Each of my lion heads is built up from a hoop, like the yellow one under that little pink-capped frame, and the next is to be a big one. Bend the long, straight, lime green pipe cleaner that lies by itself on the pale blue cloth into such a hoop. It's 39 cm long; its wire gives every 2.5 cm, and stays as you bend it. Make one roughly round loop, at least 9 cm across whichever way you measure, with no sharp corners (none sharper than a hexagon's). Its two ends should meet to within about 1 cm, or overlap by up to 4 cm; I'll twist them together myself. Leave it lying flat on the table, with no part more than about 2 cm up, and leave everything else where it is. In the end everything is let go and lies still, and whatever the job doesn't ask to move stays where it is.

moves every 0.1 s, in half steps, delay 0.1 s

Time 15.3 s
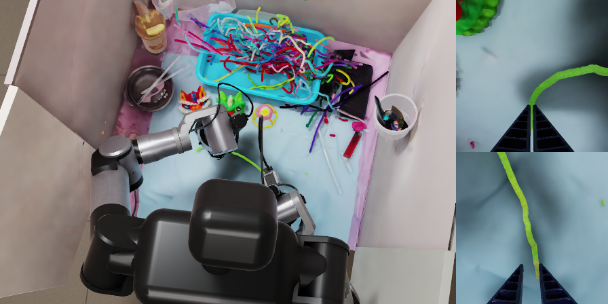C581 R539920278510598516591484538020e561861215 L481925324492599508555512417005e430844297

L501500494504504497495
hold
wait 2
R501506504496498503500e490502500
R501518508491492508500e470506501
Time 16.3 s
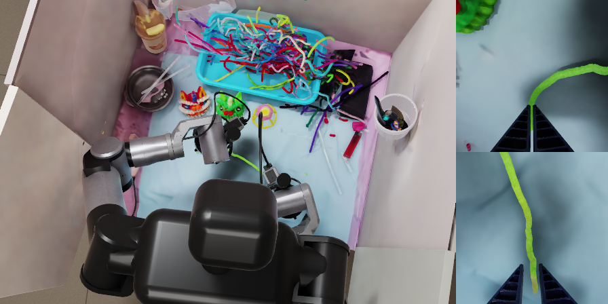C581 R540924279502600509589494546020e554862216 L481925323495599513554513417005e425844296

hold
hold
hold
R500500500500500500480
R500500500500500500480
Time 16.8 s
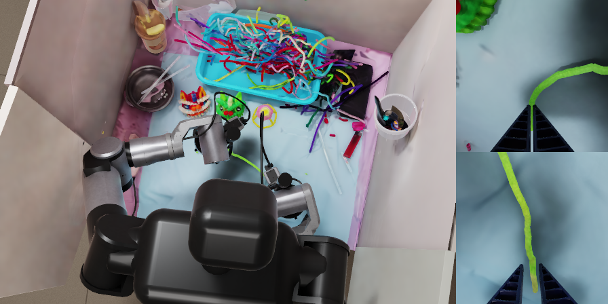C581 R540924279503600509589494545014e554862216 L481925323495599513554513417005e425844296

R500500500500500500492
hold
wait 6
R495500495501514504495 L513498508503502493496
R492500491503528508495 L527496516504504489496
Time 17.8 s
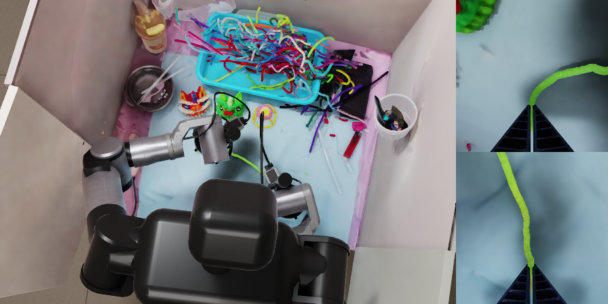C581 R539924279502600509591495542005e554862215 L482925323497599514554513417005e426844297

R490500489498534512495e507498495 L533496517499504492496
R490498489493536517495e520502509 L533496517493502495496
R497498494494534515495 L533494519495502495496
R495498495494536513495 L531494519497502494496
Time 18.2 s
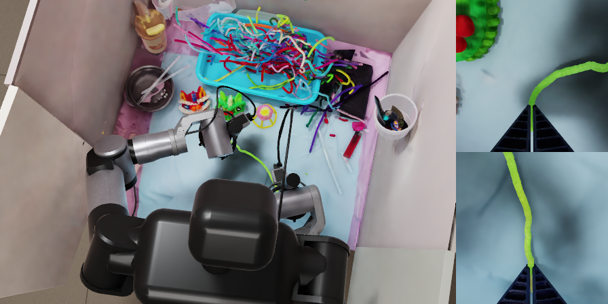C581 R537924277493600507598506518005e553861213 L488924327502599511552509415005e427844297

R489498494503536506495e500492478 L533496517503504483496
R489498494512536498495e510484462 L535494517512504474496
R486498490508534499495 L528498508508502476496
R483498493505536503495 L531498503503502479496
